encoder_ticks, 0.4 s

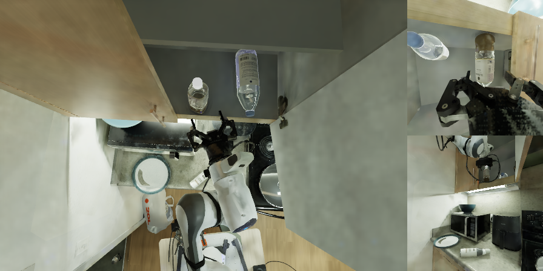R joints 8 -2 -15 -82 33 151 -32, 716 -57 773, 96 15 -25, -16 99 1, 88. Camera 533 -22 1406, 19 -3 -98, -14 -99 1
2137,2027,1882,1112,2422,3769,1680,88

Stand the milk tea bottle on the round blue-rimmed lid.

2144,2035,1874,1124,2432,3769,1671,88
